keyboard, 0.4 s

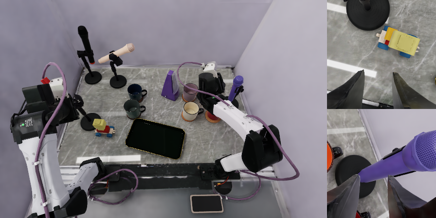R 312 617 524, 59 22 78, 70 -62 -36, 30. L -357 558 308, -18 72 67, 96 -1 27, 30. Camera 858, 2 86 51, 100 -2 0

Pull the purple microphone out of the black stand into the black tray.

R> d5 r5 s16 i13 e8 j6 x1
